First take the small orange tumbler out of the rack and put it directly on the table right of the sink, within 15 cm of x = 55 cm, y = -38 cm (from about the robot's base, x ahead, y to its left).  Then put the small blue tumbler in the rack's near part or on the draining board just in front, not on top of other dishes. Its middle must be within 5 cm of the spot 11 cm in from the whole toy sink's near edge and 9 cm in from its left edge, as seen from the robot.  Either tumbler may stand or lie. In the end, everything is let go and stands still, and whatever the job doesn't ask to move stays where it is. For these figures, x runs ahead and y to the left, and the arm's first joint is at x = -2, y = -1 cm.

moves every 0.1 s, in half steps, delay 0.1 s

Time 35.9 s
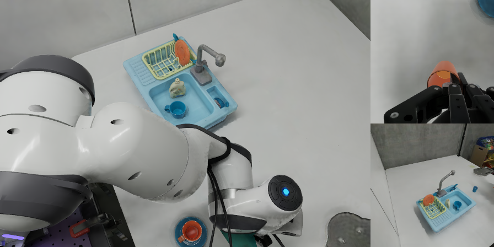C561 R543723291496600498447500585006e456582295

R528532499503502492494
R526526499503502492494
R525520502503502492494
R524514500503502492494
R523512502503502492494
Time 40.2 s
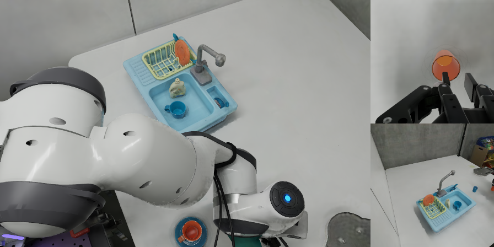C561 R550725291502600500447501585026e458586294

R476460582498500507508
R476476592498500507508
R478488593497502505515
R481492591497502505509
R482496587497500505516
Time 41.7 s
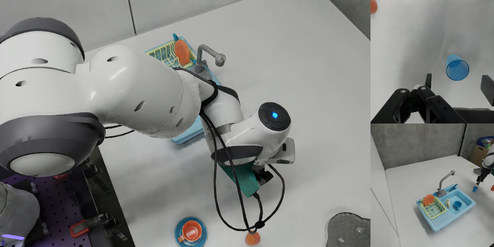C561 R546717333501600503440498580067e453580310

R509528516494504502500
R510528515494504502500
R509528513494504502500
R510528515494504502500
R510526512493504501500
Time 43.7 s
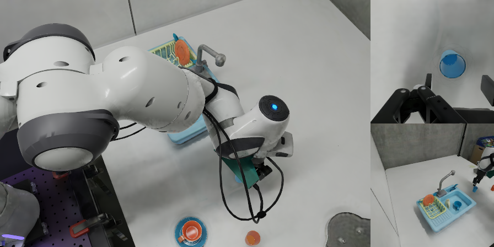C561 R547722337499600499440500580067e456586314

R496498501
R496498501
R496498501
R492514497
R489532494
R489532494
R493542495
R499542496
R506542498
R510540499503500495500
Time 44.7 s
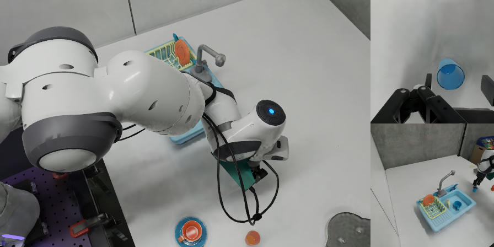C561 R544727337497600498440499580067e457588314

R513530500503500495500
R516528500503500495500
R518526500503500495500
R520526501502500493500
R520530501502500493500
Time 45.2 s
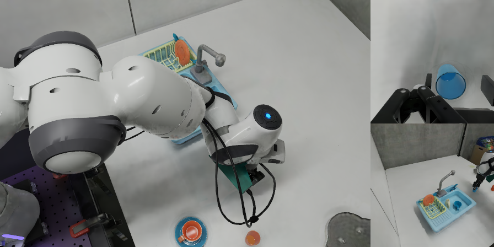C561 R543731336496600498440499580067e458590314

R520528501503500495500
R520524501503500495500
R520518501503500495500
R520514501503500492500
R520512501503500492500
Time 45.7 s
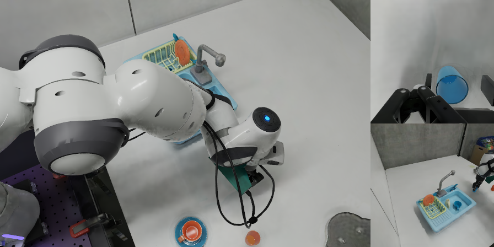C561 R543734336496600498440499580067e458592314

R517510501503500495500
R511510501
R508508501
R507504502
R504502505
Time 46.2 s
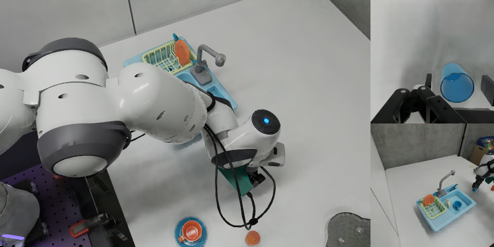C561 R545735336499600499441500581067e459593314

R501498504
R498498504
R498498504
R497498503
hold
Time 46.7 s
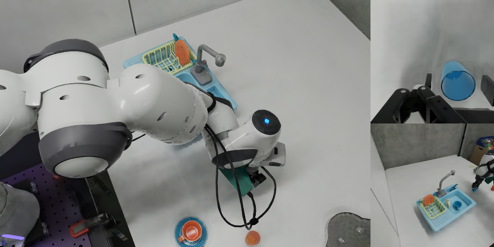C561 R546735336499600499441500580067e459594314

hold
hold
hold
hold
hold
R497498500500500500460
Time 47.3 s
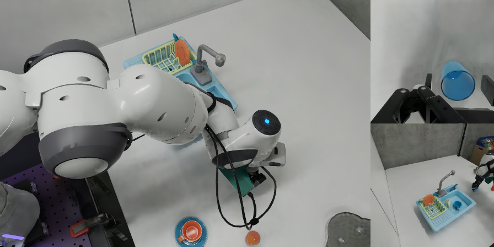C561 R546735336499600500440500580067e459594314

R497498500500500500460
R497498500500500500460
R497498500500500500460
R497498500500500500460
R497498500500500500460
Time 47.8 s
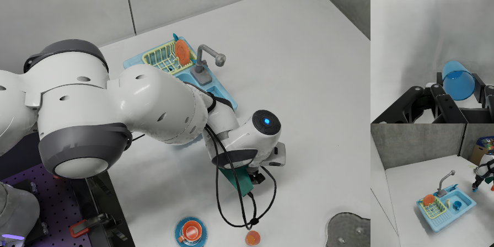C561 R546735336499600500440500580042e459594314

R497498500500500500460
R497498500500500500460
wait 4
R497486500
R497474500
R497444500
R497420500
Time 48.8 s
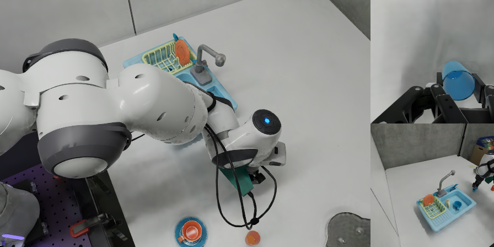C561 R546734337500600500440500580042e459592314

R485406510
R473400521
R456410538
R444422551
R437438562
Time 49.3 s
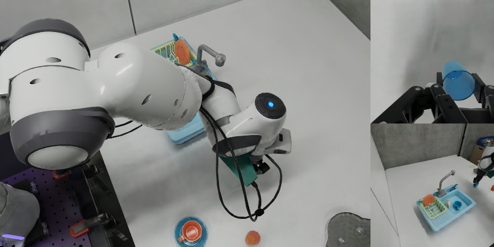C561 R545717341501600501438500579042e453582314

R434446567497506503490
R433452569497508503490
R434454567497510503490
R436456566497510503490
R438456566497510503490
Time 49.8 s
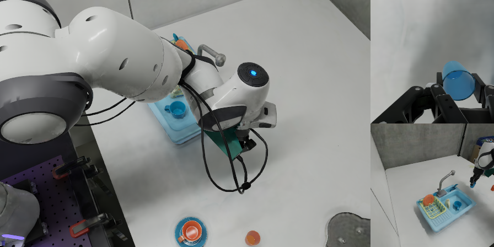C561 R534710356500600501438499579042e446573319

R438456566497510503490
R441458567497510503490
R440458568497512503490
R441460567496512501490
R441462569496512501490
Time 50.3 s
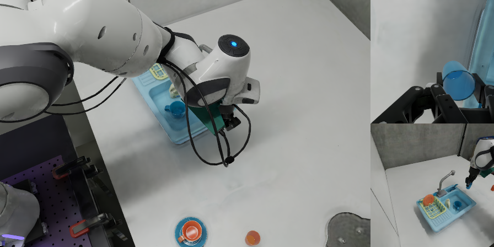C561 R524703370500600501440499580042e440568323

R441464569496510501490
R444468570496510501490
R445470571496510501490
R447472570496512501490
R448474571496512501490
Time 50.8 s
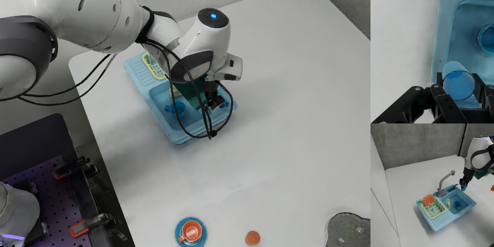C561 R514699383500600501441499581042e435565327

R448476571496512501490
R449478573497510500490
R451480574496510498490
R453482575494510500490
R455484576494510500490
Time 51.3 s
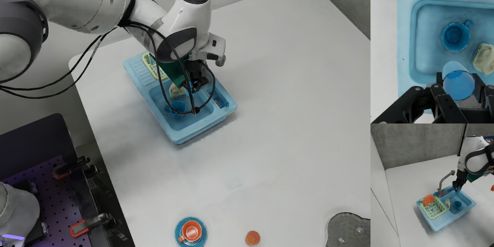C561 R502696400499600502443498582042e430564332

R459486581494510500490
R463488582496510498490
R464494584496510498490
R467500584494508500490
R469504587494508500490
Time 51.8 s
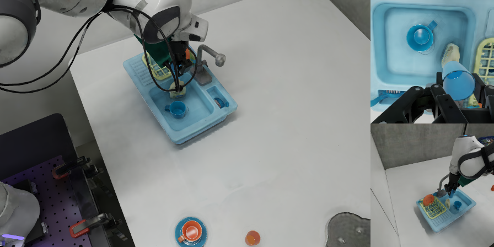C561 R491693414499600502445498583042e426564337

R472512590493508498490
R473516592495508497490
R471524591495506497490
R472530590495506497490
R475544585493506498490
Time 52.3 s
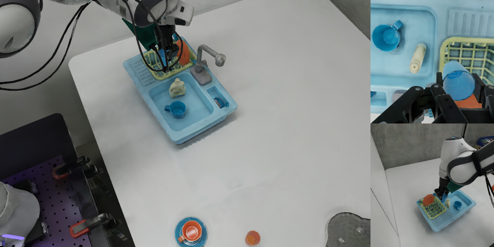C561 R482694428498600502445497584042e424568343

R481556579493506498490
R494576561495508497490
R505592543493508495490
R516576528493506495490
R524572522498506494490
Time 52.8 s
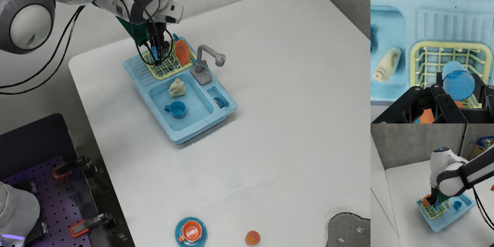C561 R475706438496600500445498584042e425576351

R528564521499506493490
R526560517499506493490
R526552515499506493490
R526548515498506491490
R526542515498506491490
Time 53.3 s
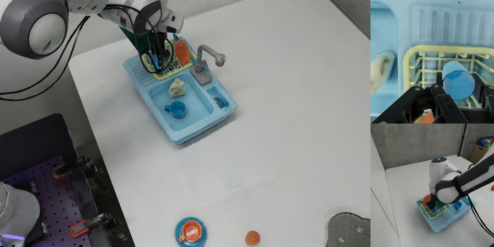C561 R475714438496600500446498584042e427582354

R524536516498506491490
R524534516499506493490
R524532516499506493490
R523532514499506493490
R523532514498506491490
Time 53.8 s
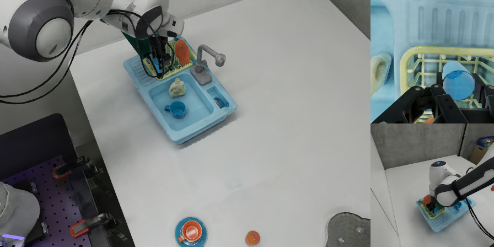C561 R476718438496600500446498584042e428585355

R522528513498506491490
R522522513498506491490
R522516513498504491490
R522514513498504491490
R522512513498504491490
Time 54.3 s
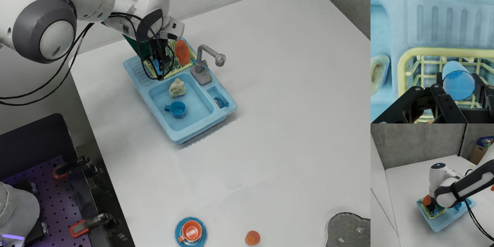C561 R476721438496600500446498584042e428587356

R518512511499504493490
R511510509
R507508505
R504502502
hold
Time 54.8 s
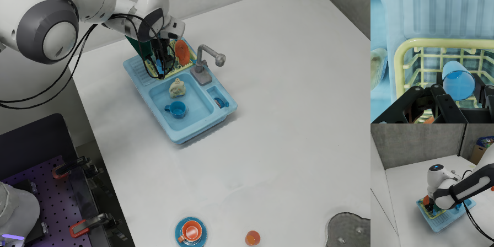C561 R478723440500600499447501585042e428589357

R500496497
R497496497
R497498497
R497498497
R497498497
R497498497
R497498497
R497498497
R497498497500500500518
R497498497500500500518
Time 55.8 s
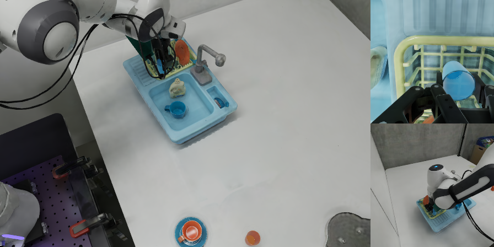C561 R479723440500600499447501585042e428589358

R497498497500500500518
R497498497500500500512
R497498497
R497498497
R497498497
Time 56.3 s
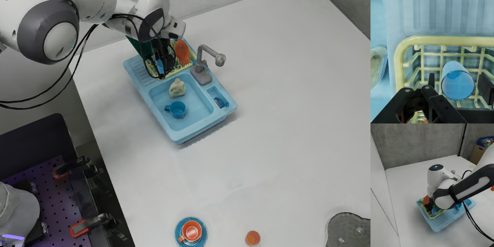C561 R479723440500600499447501585060e428589357

R497496497
R499496498
R499496498
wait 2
R500478500
R500458500
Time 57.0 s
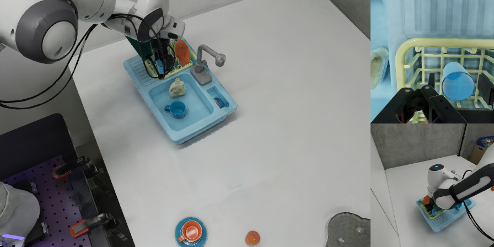C561 R478722440500600499447501585060e427587357

R500434500
R499420498
R495414494
R492414491495500504500
R488420489495500507500
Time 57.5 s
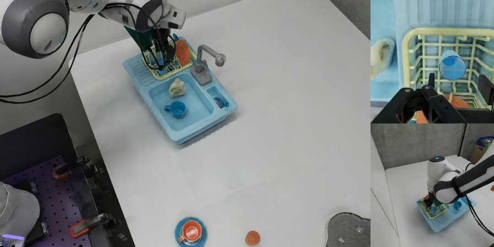C561 R480710441502600501447500585060e426582355

R488428489495500507500
R487454491497500505500
R488476492497500505500
R488494492498502507500
R489502494498502507500
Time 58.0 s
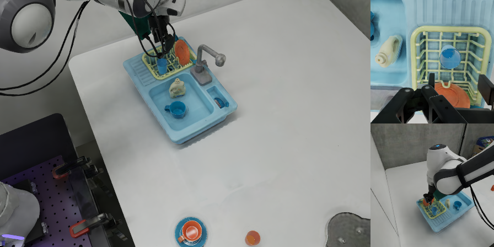C561 R480699441503600501447501585060e424576352

R490502495498502507500
R493500498498502507500
R493500501498502507500
R497498503
R500496506
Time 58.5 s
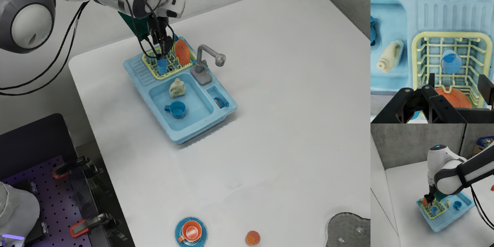C561 R478700439500600499448501585060e424576351

R502496506
R502498506
R502502506
R503504503
R503506503
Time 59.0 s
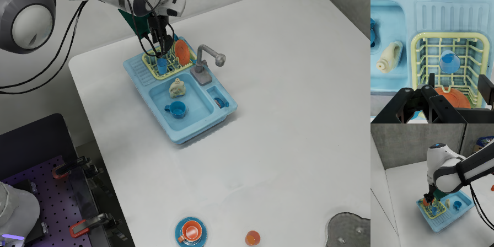C561 R478699440499600499449500586060e424576351

R501506502
R501506502
R501506502
R501506502
R503504503
R503502503
hold
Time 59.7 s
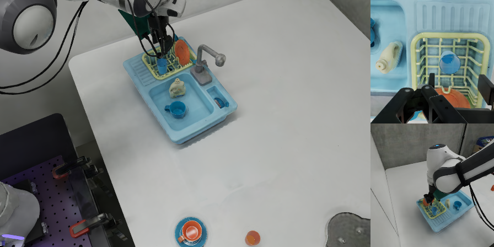C561 R478700440499600499448500585060e424576351

hold
hold
hold
hold
hold
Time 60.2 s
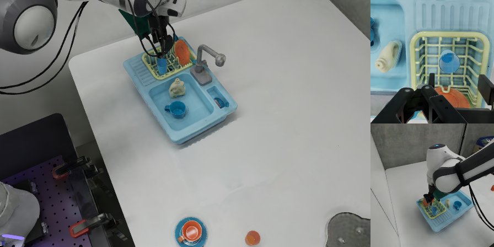C561 R478700440499600499448500585060e424576351

done
